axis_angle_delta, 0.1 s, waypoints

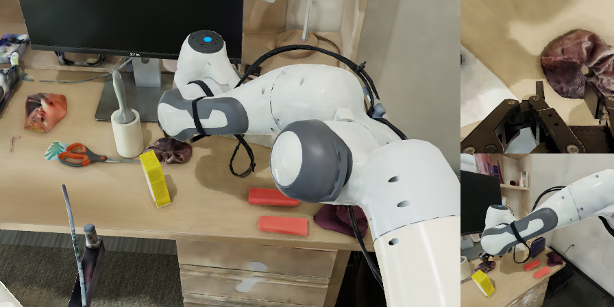R 813 254 56, 29 17 -94, -48 88 1, 47. Camera -137 266 936, 70 -10 -71, -14 -99 0

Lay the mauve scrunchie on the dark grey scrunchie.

position: 0.2 0.1 -1.4; rotation: -0.96 -0.28 -0.01 0.3; gripper: 4.6
